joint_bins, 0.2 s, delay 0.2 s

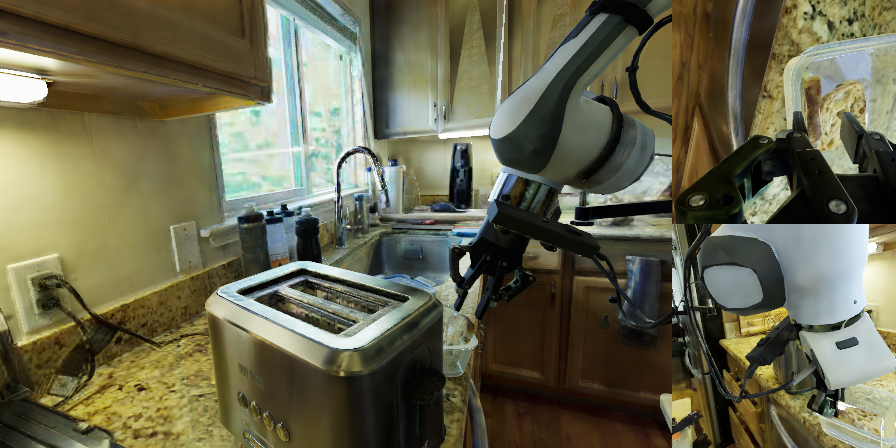R joints -5 -16 -20 -158 32 156 14, 412 -152 105, 35 16 -92, 85 35 39, 32. Camera 315 396 350, 52 -83 -18, -85 -52 -6

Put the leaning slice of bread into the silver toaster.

129 130 128 129 129 128 127 93
